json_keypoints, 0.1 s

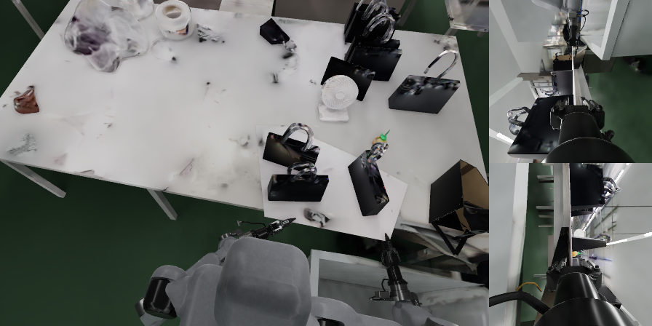R 381 -536 1, 97 25 0, 0 0 100, 34. L 376 -149 4, 56 -83 0, 0 0 -100, 34. Camera -3 -5 1269, 43 8 -90, 19 -98 0
{"right": {"points": [265.0, -566.3, 1.6, 381.0, -536.0, -25.7, 381.2, -536.2, 28.4]}, "left": {"points": [308.1, -49.9, 4.3, 375.7, -149.1, -22.5, 375.8, -149.0, 31.5]}}

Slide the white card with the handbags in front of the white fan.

{"right": {"points": [249.8, -570.8, 1.4, 365.8, -540.4, -26.4, 366.0, -540.6, 28.3]}, "left": {"points": [296.1, -29.8, 4.3, 364.2, -128.6, -23.6, 364.3, -128.6, 31.8]}}
